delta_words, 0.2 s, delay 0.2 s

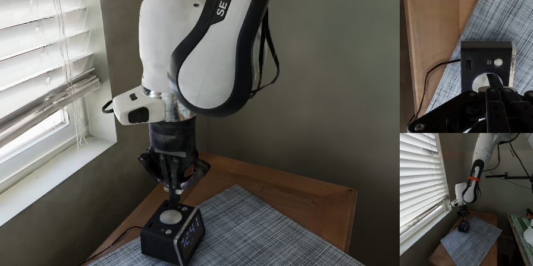R -44 411 521, 0 100 0, 92 0 -39, 0. Camera 513, 0 48 88, 100 0 0

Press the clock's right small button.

R right 17 down 18 away 14 tipaway 0
